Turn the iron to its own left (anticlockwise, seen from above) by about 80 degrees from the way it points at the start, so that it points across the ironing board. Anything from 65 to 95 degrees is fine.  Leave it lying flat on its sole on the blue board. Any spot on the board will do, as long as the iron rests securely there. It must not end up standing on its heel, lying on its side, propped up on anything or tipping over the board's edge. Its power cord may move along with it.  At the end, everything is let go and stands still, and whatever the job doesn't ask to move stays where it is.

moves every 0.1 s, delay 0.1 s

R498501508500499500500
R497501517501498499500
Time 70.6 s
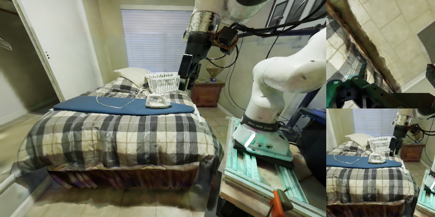C527 R521531340480597486450477417088e651444333

R493503536502495498500
R490504553503493498500
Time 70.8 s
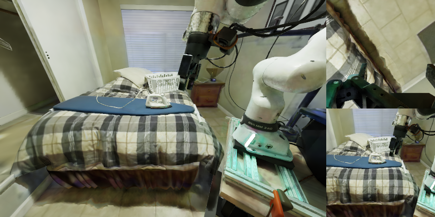C527 R521531341480597486450478416088e650444333

R485505568503491497500
R481506577503490496500
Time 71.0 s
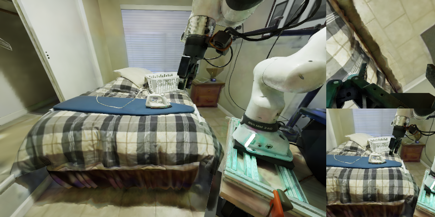C527 R521532349481597487452479414088e648443334

R477508581504489496500
R475509583504489495500
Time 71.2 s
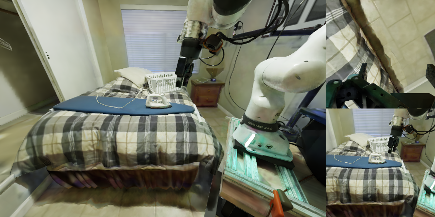C527 R519533360483598488456482412088e643440335

R474511583504489495500
R474512583504488495500
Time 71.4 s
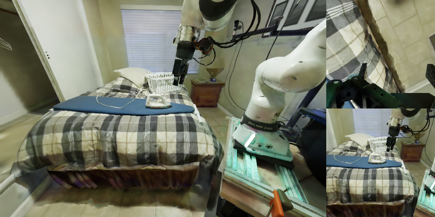C527 R517534371485598489460484410088e635437338

R474513584503488496500
R475514584504489496500
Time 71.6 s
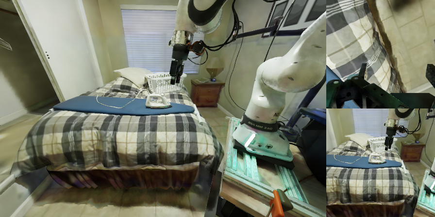C527 R515536383488599490464487408088e627435342

R475515585504489496500
R476516585504489496500
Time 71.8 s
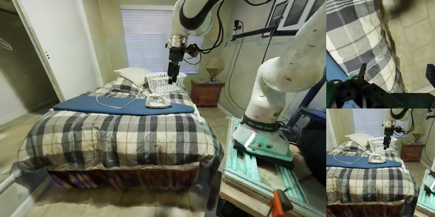C527 R513538395490599491468488406088e619433347

R475517585504489496500
R475518586504490496500
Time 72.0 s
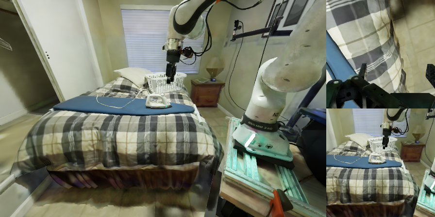C527 R511540406492599492472490404088e611433352

R475519587504490497500
R476520587504490497500
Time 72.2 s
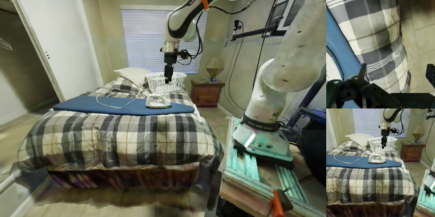C527 R508543417494600493476492403088e604433357

R476522587504491497500
R477523587504491497500
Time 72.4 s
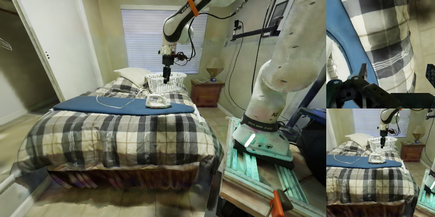C527 R506546429495600494480494402088e596435363

R477525587504491497500
R477527587504491497500
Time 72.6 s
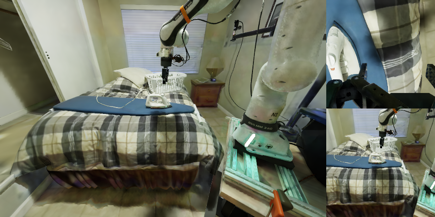C527 R504549440496600496483495402088e589438369

R478529583504492497500
R479530579503493497500
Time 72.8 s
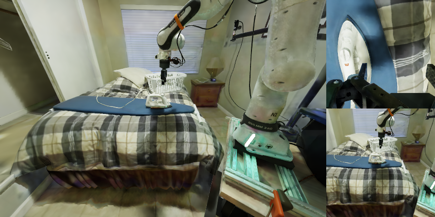C527 R501553452497600497486497401088e583442375

R481528568502494497500
R483526559501495497500
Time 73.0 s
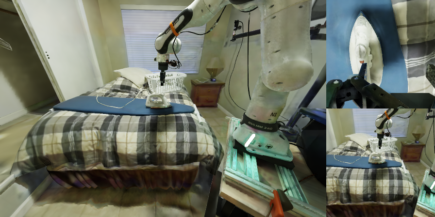C527 R499558462498600499489499401088e577448381

R486520544501496498500
R489514534500497498500
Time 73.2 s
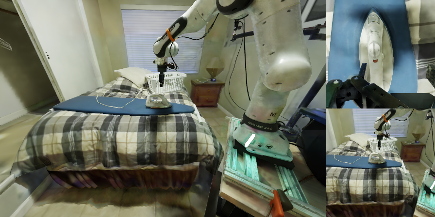C527 R498562470499600499490499400088e573453386

R492506521
R494500513
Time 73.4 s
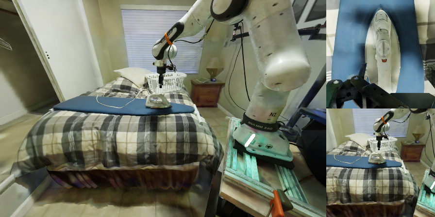C527 R496565474500600500491500400088e570456389

R496496508
R498495506
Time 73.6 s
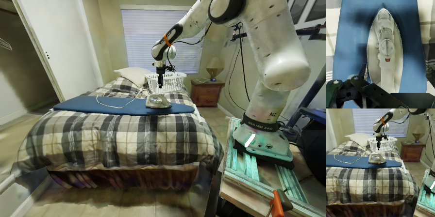C527 R496566475500600500491500400088e569458390

R499496505
R499497505
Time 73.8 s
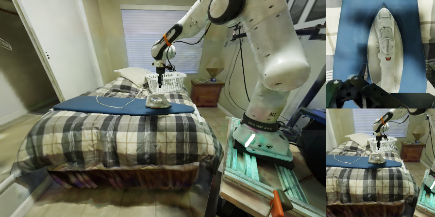C527 R495565475500600500492500400088e569458391

R500500504
R500501502
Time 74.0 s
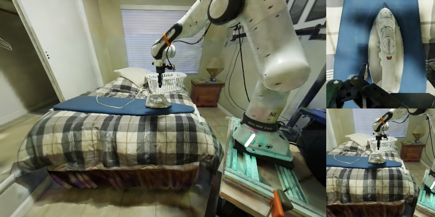C527 R495564476500600499492500400088e569458391

hold
hold
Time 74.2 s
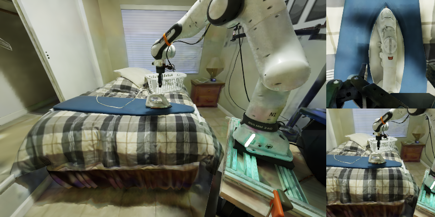C527 R495565477501600499493499400088e569459391

hold
hold
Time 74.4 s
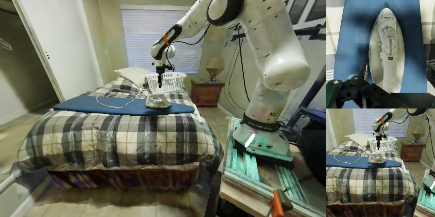C527 R495565477501600499493499400088e569459391

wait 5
R494503499
R489506499
R480517500500497501500
R473527500500495501500
R474539501500495501500
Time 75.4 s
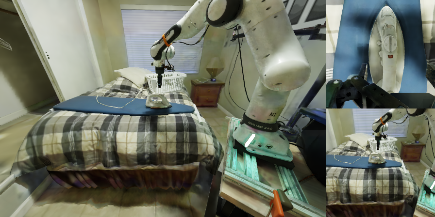C527 R493566476501600499494499400088e568460392

R476547503501496501500
R482548505501497501500
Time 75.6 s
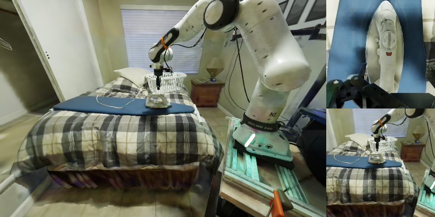C527 R491571475501600499497499400088e565463393

R486546506
R489539506
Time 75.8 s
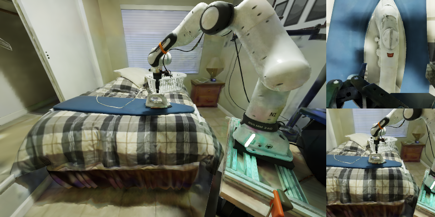C527 R489578475502600498498498400088e563467395

R490532505502500503500
R491524504501500503500
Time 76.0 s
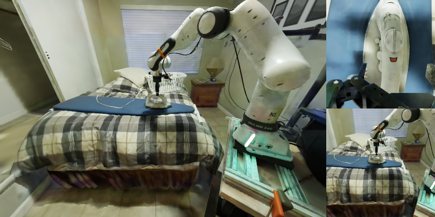C527 R489584476503600498499499400088e561470396

R491518503501500503500
R492511503501500503460
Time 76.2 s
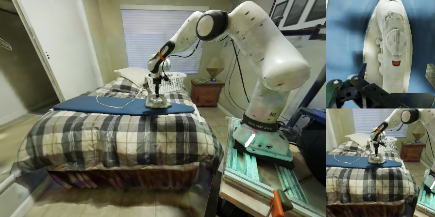C527 R489588476503600499498499400088e561472397

R492507503501500503460
R492504503501500503460
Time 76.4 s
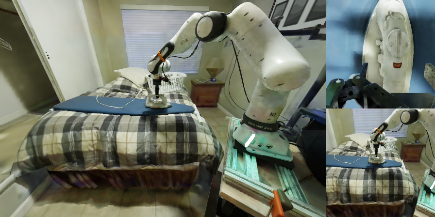C527 R488589476503600499498499400079e560472397

R492503503501500503460
R492503503501500503460
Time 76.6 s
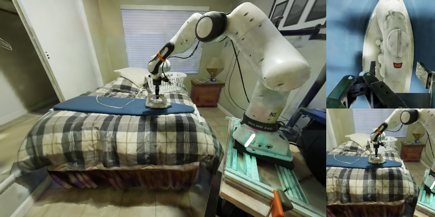C527 R488589476503600499498499400059e560473397

R493503503501500503460
R494504502501500502460
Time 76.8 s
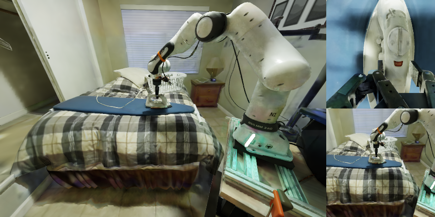C527 R488589477502600499498499400040e560473397

R496504499500500501465
R496504499500500501465
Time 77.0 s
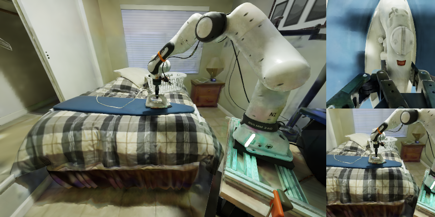C527 R487589477501600500498500400036e560473397

R496503499500500501465
R496503499
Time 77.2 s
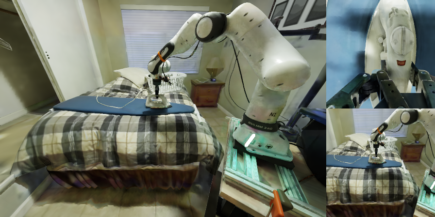C527 R487589477501600500498500400036e560473398

R497503499
R497503499
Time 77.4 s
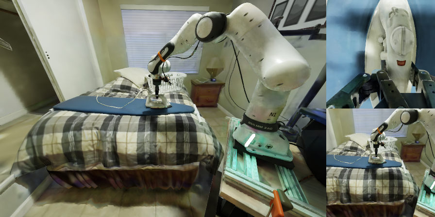C527 R487589477501600500498500400036e560473398

R497503499
R497498499
R497494499
R497487499
R497480499
R498477499
R499474499
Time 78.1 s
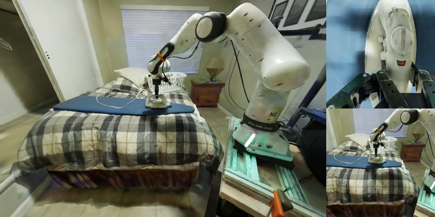C527 R487589477500600500499500400036e560473398

R501475499
R503475500
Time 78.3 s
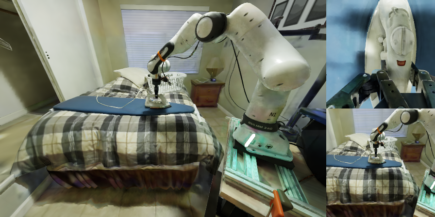C527 R486589477500600500499500400036e560473398

R504476501
R505476502
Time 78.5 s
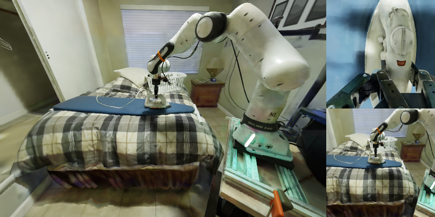C527 R485589476499600499499499400036e560473398

R505476502
R506476503
R506476502
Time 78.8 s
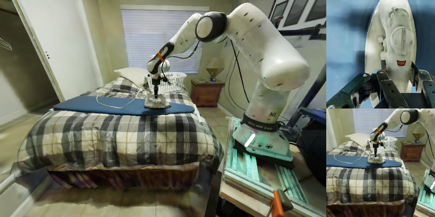C527 R485588476499600500499500400036e560473397

R507479501
R507484500
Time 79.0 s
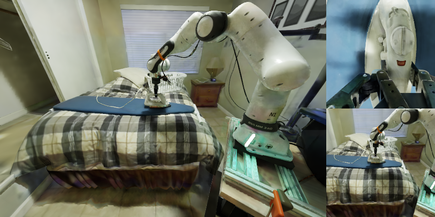C527 R485586477499600500499500400036e561472397

R505492499
R504500498
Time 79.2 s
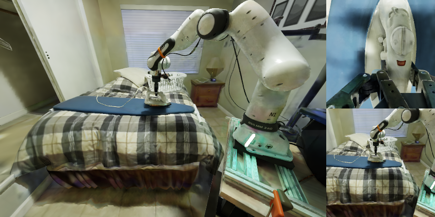C527 R486582477499600500499500400036e562470397

R503505498
R502506498
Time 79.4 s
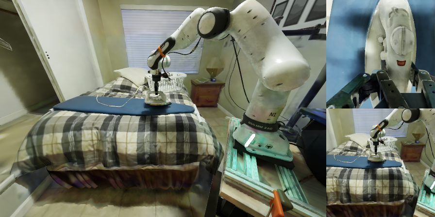C527 R486581477500600499498499400036e562470396

R501505499
R499502500
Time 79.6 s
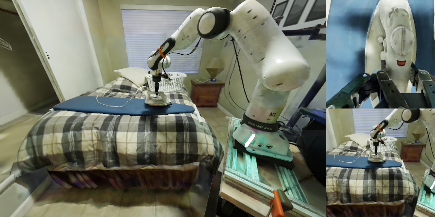C527 R487582477500600499498499400036e562470396

R498500502
R497500502
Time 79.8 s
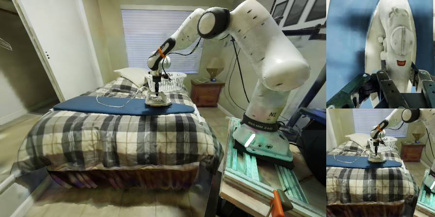C527 R487583476501600498498498400036e562470396

R498500503
R498500503
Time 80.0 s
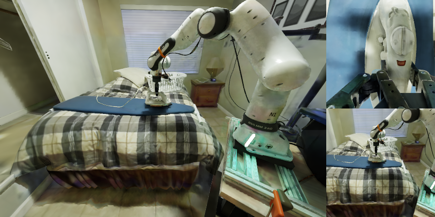C527 R487583476500600499499499400036e562470396

R499500503
hold
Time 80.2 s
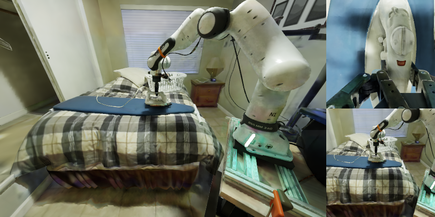C527 R487583476500600499499499400036e562470396

hold
hold
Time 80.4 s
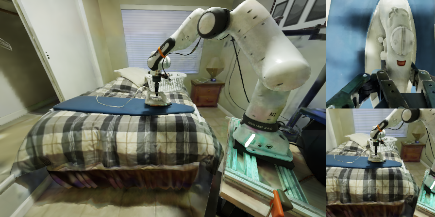C527 R487583477500600499499499400036e562470396

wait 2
R500501500500495500490
R500501500500490500490
R500501500500479500490
R499501499500470500490
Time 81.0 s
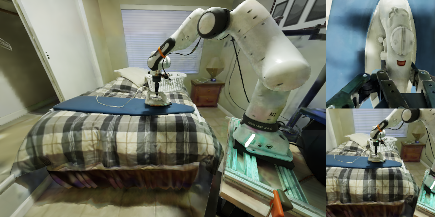C527 R487583477500600500503500400036e562470396

R499501499500462500490
R499501499499457501490
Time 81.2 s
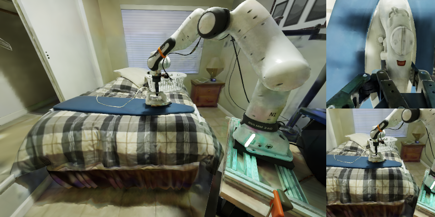C527 R487583477501600500517500401036e562470396

R500500499499454501490
R501500500498453501490
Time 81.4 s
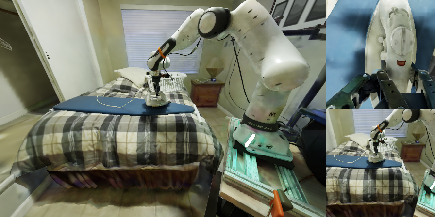C527 R486583476501600501537500407036e562470397

R501500500499455501490
R501499499499457501490
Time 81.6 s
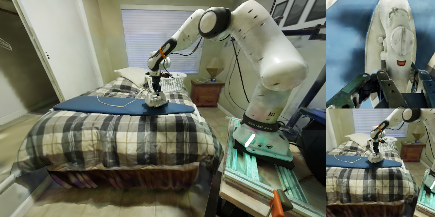C527 R486583477501600501557500418036e563470398

R500499498499459501490
R500499497498461501490
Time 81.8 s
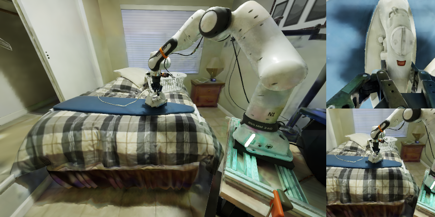C527 R486583477501600501573500431036e564470399

R500499497498464501490
R500500498498467501490
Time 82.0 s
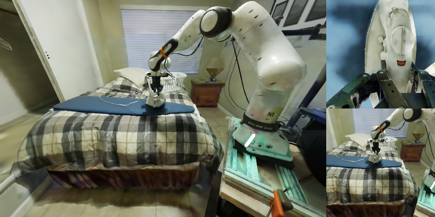C527 R486583477501600501584499446036e565470400

R501504498498470501490
R501508498498472501490
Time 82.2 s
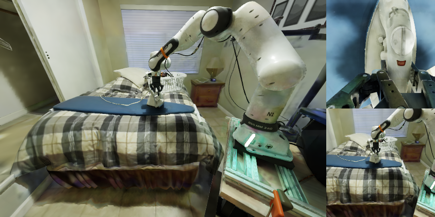C527 R486583476501600501591499459036e566470401

R500513498499479501490
R499517499499485501490
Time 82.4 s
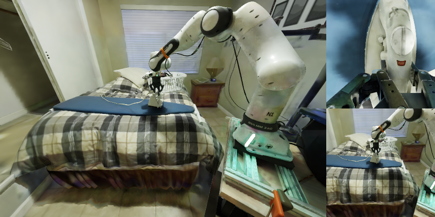C527 R487584476502600501596499471036e566470401

R498518499499491502490
R498518499498494502490
